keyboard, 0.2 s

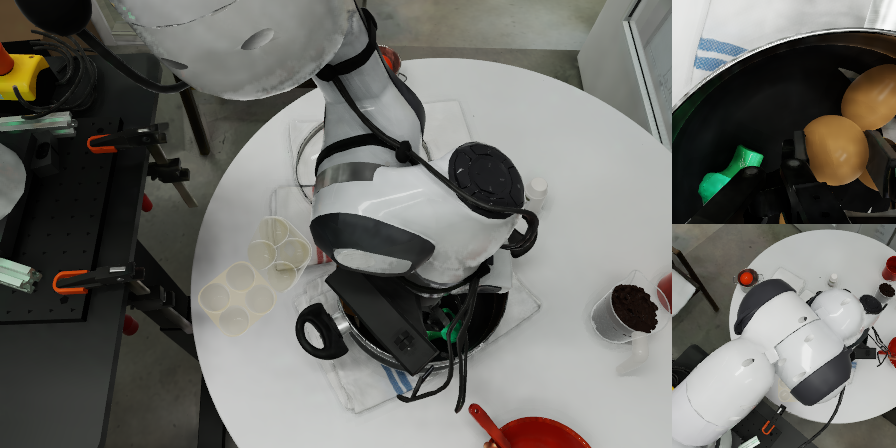R 65 671 221, -15 99 1, -66 -11 74, 39. Camera 765, -2 89 46, 100 2 0

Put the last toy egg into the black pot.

> a1 f12 x38
